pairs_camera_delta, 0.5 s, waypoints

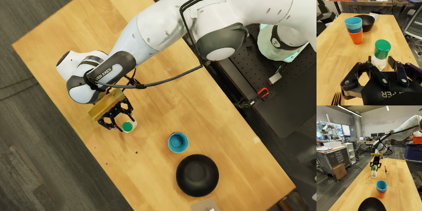R -122 73 1070, 53 65 54, -76 65 -4, 52. Camera 1166, 1 -4 -100

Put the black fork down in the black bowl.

position x=-24 y=-50 z=-14 rotation rx=+5.4 ry=-5.3 rz=-0.8 grip=+12
